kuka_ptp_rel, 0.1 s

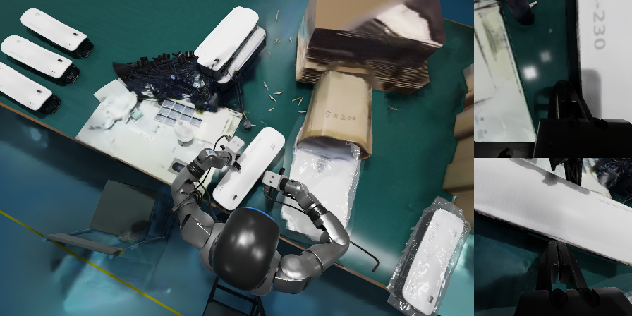R joints -66 -46 73 1 38 7 30, 269 23 60, 7 77 -63, 98 8 20, 0. L joints -38 51 -12 -6 -83 72 30, 314 153 45, 49 -26 -83, -28 -95 13, 0. Camera 72 48 917, 25 12 -96, 42 -91 0

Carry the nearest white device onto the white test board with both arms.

R: PTP_REL {A1 -1.12, A2 -1.15, A3 -0.57, A4 -1.75, A5 1.35, A6 1.44, A7 0.24}
L: PTP_REL {A1 -1.25, A2 0.42, A3 0.85, A4 0.33, A5 -4.15, A6 1.52, A7 3.47}
